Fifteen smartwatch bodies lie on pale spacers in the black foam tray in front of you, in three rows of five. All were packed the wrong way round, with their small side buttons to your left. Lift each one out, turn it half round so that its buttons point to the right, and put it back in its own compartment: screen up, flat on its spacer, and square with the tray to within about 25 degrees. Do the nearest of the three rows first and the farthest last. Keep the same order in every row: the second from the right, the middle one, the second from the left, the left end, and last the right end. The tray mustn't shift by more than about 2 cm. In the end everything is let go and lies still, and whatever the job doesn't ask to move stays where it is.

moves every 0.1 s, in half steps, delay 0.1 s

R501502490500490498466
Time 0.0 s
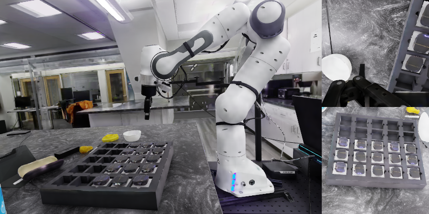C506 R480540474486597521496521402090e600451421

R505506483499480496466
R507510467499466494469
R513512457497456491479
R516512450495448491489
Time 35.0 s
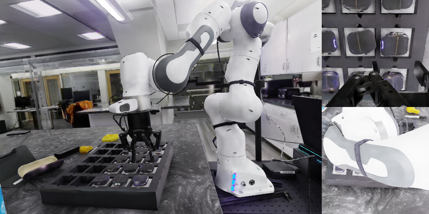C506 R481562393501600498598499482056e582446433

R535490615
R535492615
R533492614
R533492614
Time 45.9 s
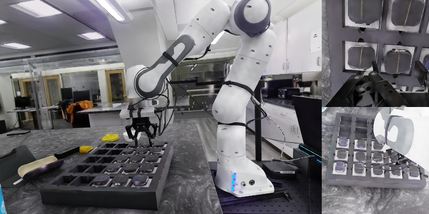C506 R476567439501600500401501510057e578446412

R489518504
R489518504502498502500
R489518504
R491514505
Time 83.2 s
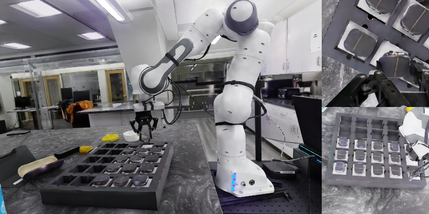C506 R477564458499600499409499459044e581446429

R507486505504344499490
R507484505504344501490
R507484507504344501490
R507482507504344501490
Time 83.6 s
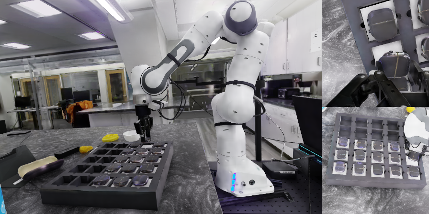C506 R477565458500600499465499406044e582446434

R507482507504344501490
R505482507504342501490
R503482507502342500490
R503482509502344500490
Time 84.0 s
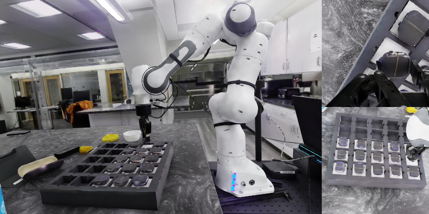C506 R478565458500600499544499410044e583447438

R503480509502344500490
R501494508504376503490
R501504508504408503490
R501508508504440503490
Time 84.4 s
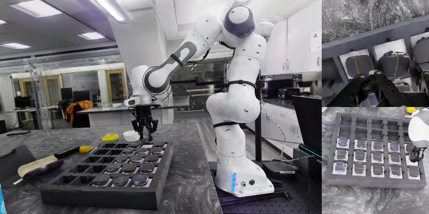C506 R478565458501600499592499461044e584448443

R501512506502466502490
R499512506502482502490
R497514508504492503490
R495514507504496503490
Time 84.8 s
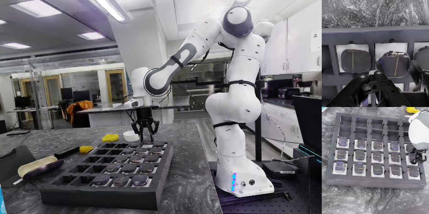C506 R479568458502600498598498479044e584448445

R493516509505496505490
R493518509505498505490
R493512509504498503490
R495506509
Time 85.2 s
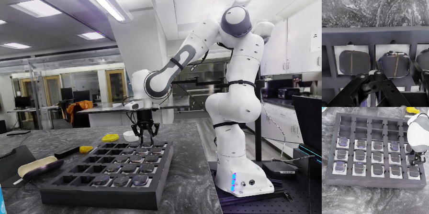C506 R479570458501600498598498481044e582448445

R493500509
R493498509
R493498509
R493498509
R493498509
R493498509
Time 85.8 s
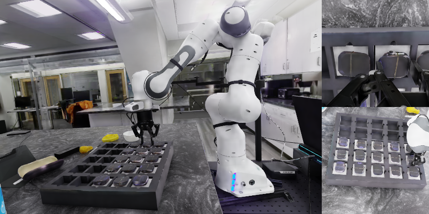C506 R479571458501600499598498481044e581448445

R497498506
R497498504
hold
hold
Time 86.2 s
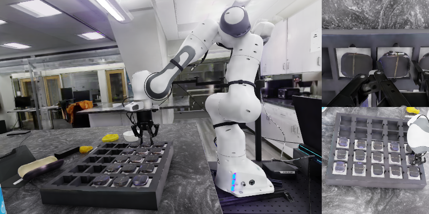C506 R478571459500600500598500481044e581448445

hold
R500496500502500500514
R500494500502500500512
R500478498500502500512
R500460498
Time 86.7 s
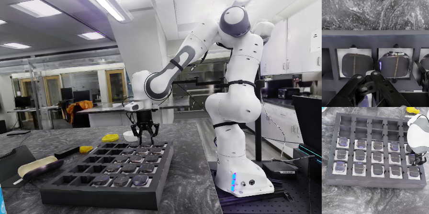C506 R478571460500600500598500482054e581448445

R488454484
R477450468
R457462447
R446476431
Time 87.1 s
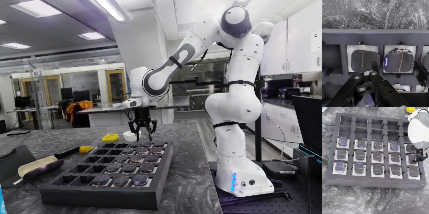C506 R474566459499600501598501483056e581448445

R458488443
R454500444499504494500
R453504450499506494500
R456504455499506496500
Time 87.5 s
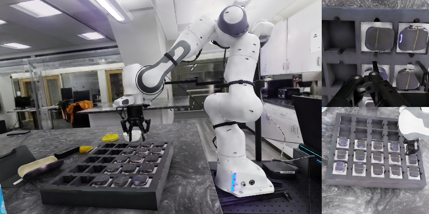C506 R467563451498600500599502484056e576447444

R458510459501506496500
R461516464500506498500
R466518469498506498500
R475522476498508498500
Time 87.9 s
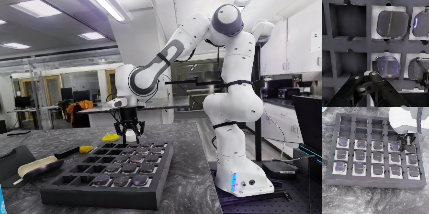C506 R461565446499600501599501484056e569446441

R485524481498506498500
R490524486498506498500
R492522487498506500500
R494516487
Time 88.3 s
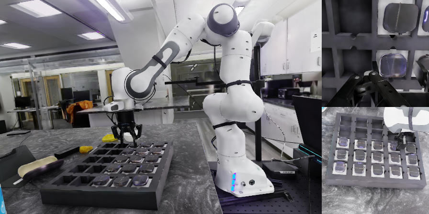C506 R458568444500600501599500483056e564446438

R496514487
R496516485
R498516486
R500512488
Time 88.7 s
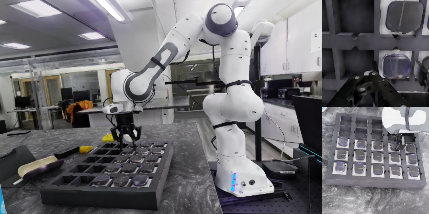C506 R457570444500600502598501483056e562446437

R502510488
R502506488
R502504488
R502504488
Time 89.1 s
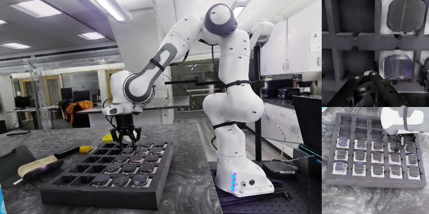C506 R457571444500600502598501482056e560446436

R502502488
R501502490
R503502494
R503502496
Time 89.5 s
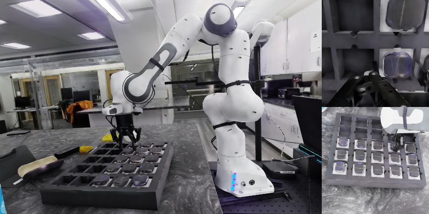C506 R457571443500600500598500481056e560446436

hold
hold
hold
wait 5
R500500502500500500476
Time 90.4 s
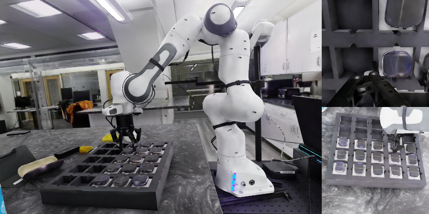C506 R457571442500600500598500481056e560446436

R500502502500500500476
R500500502500500500479
R500500502500500500489
R500484502500500500489
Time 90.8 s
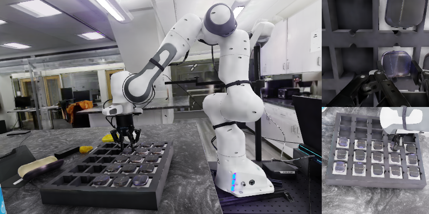C506 R457571442500600500598500481044e560446436

R500470502500500500489
R502450502500516500490
R506432503500534498490
R508438503500578498490
R507452505500612498490
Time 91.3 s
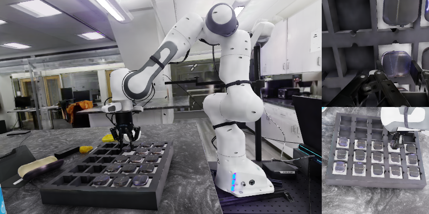C506 R457567442499600499596500470044e562445437

R509470507502638498490
R511484508501650496490
R509490505501656496490
R510492503501660496490
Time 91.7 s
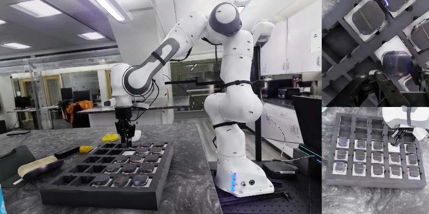C506 R456563442498600500557501418044e565445436

R510494501499660496490
R510496500499658496490
R508498499499616496490
R508498501501618496490
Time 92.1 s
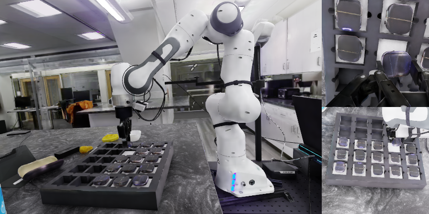C506 R457563443498600500484499401044e566445435

R508500501499628496490
R508500501499646496490
R508500501499656496490
R506500501499660494490
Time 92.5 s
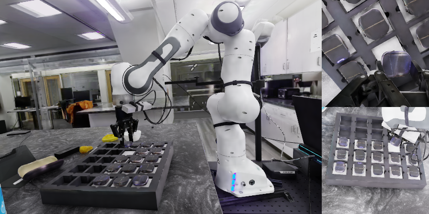C506 R457562443498600500428498431044e566445433

R506502499499656494490
R508502499499616494490
R508514501501586494490
R508524501499562494490
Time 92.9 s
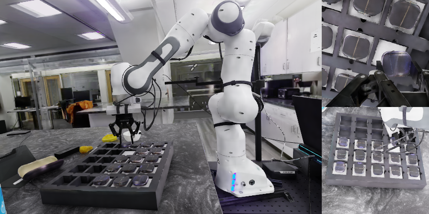C506 R457563442498600500400498493044e565445432

R508528501499548494490
R506530501501530496490
R502526500501518496490
R502524500500510498490
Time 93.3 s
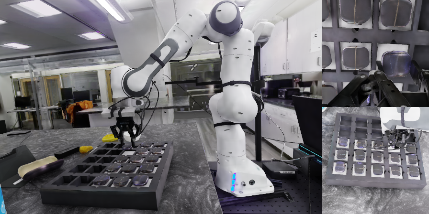C506 R458566443499600500401499515044e563445431

R502522500500506498490
R502520500
R502520500
R502516500
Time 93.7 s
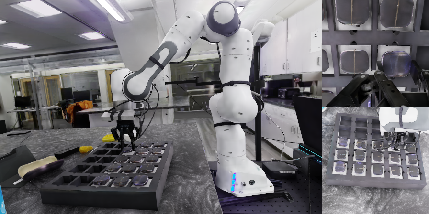C506 R458569443499600500402499517044e561445431

R500510500
R500506500
hold
hold
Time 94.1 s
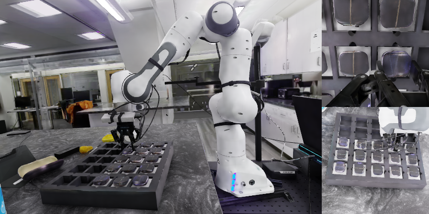C506 R458571443500600500402500518044e560445431

hold
R502498500500502498514
R502496500500502498512
R502478500500502498512
R502462500
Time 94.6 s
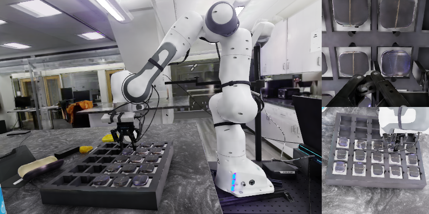C506 R458571443500600500402500519054e560445431

R498454475
R497450453
R495462426500498498500
R495474414
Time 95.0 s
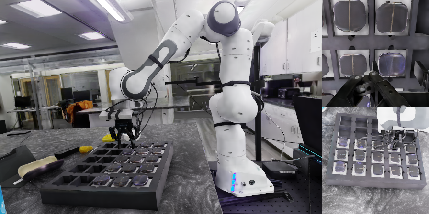C506 R456567440499600500402499519056e561445430

R496484417
R499496429
R499502443
R499506455
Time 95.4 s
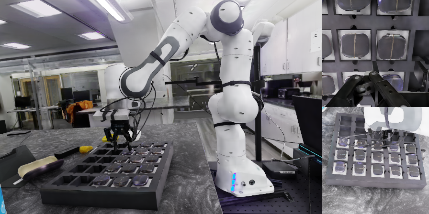C506 R455565428498600500402498518056e562445429

R497508469
R497512479
R494516487
R493518491
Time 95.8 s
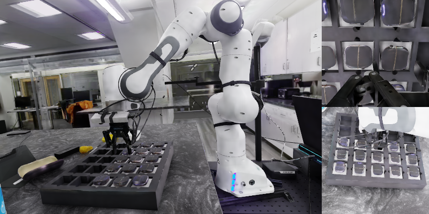C506 R455567424500600500402500518056e561445428

R493518491
R493520491
R495520491
R497516491
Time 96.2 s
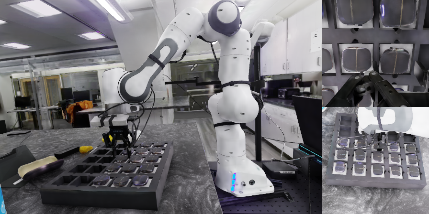C506 R455570424500600500402500518056e558445428

R497510491
R500506490
R500502490
R500500490
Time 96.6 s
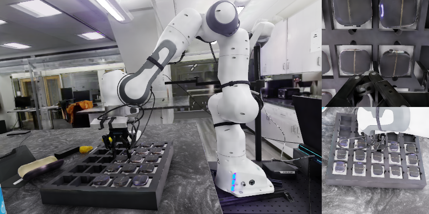C506 R454571424500600500402500519056e557445428

R499500492
R499500494
hold
hold
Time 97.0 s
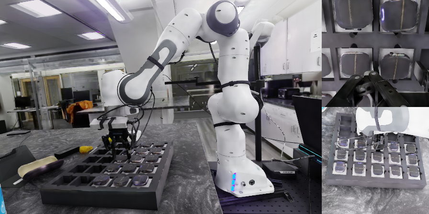C506 R454571422500600500402500518056e557445427

hold
hold
hold
hold
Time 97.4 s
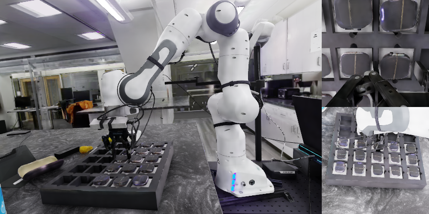C506 R454571423500600500402500519056e557445428

hold
hold
R500500500500498500476
R500500500500498500476
R500500500500498500479
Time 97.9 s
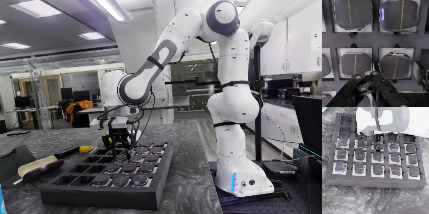C506 R454571423500600500402500518049e557445428

R500500500500498500488
R500484500500498500489
R500470500500498500489
R500452502500482500490
R501436504500464500490
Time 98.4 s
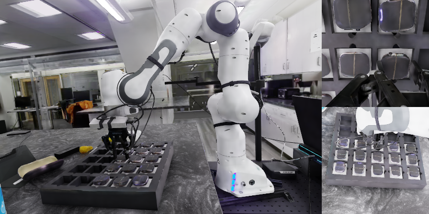C506 R454571422500600500402500518044e557445428

R505442505500420498490
R509456507500384498490
R511472508502360498490
R513484508502352498490
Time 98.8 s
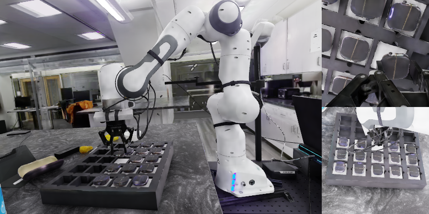C506 R452565422499600499402499480044e560445428

R513488506503388496490
R513488506502384498490
R511488506502372498490
R511488506502354498490
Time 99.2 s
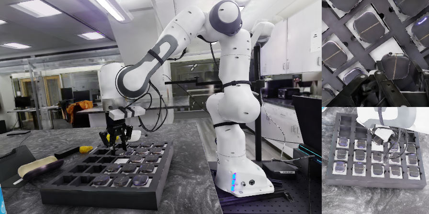C506 R453565422499600499432499426044e560445429

R511488508502350498490
R509486507502386500490
R509486507502382500490
R509486505502370500490
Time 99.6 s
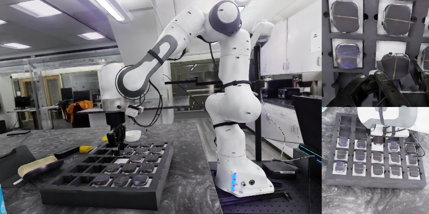C506 R453565422500600499492499400044e560445430

R509486505502352500490
R509486505502350500490
R509484507502386500490
R509484507502382500490
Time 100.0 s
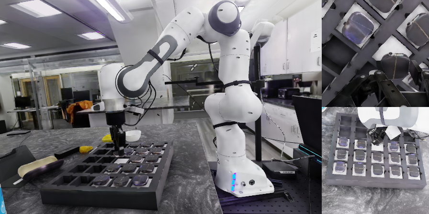C506 R453565422500600499556499417044e559445430

R509484507502370500490
R509496507502384500490
R509506507502410500490
R509512507502438498490
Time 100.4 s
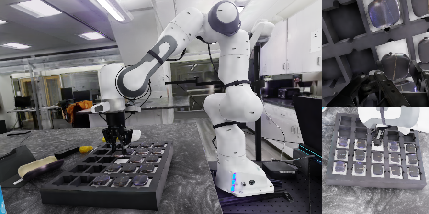C506 R453565422500600499592500460044e559445431

R509518505504462499490
R505520505504478501490
R503520507502488500490
R501520506502492502490
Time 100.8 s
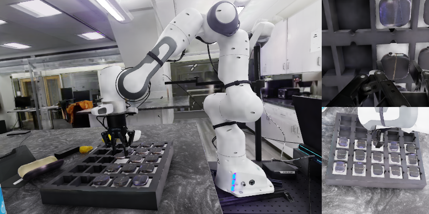C506 R454568422501600499598499478044e558445431

R501518508502494502490
R499518506502494502490
R499512504
R500508502
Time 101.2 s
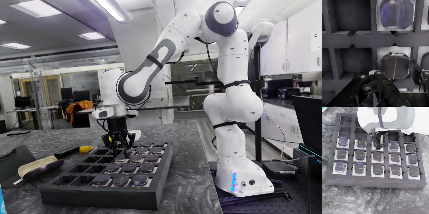C506 R454571423501600500598499479044e557446430

hold
hold
hold
hold
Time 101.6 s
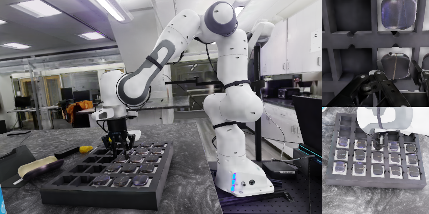C506 R454571423501600500598499480044e556446430

hold
R502498502
R502498502
R502498502
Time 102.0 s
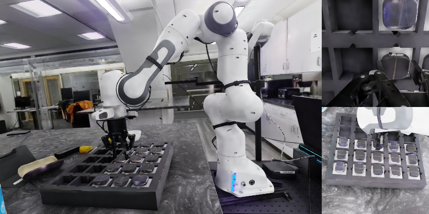C506 R454571423501600500598499481044e556446430

R502498502
R502498502
R502498502
R502498502
